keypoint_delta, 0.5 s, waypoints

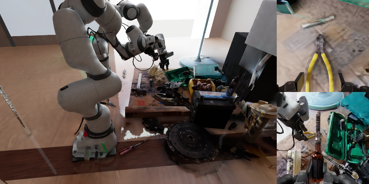R 141 411 1091, 55 70 45, 63 0 -78, 23. L 280 624 1317, 25 94 -23, -67 0 -74, 63. Camera 642, 0 56 83, 100 0 0

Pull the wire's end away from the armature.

R500500500514500483486500517 L499353492485494488486508498
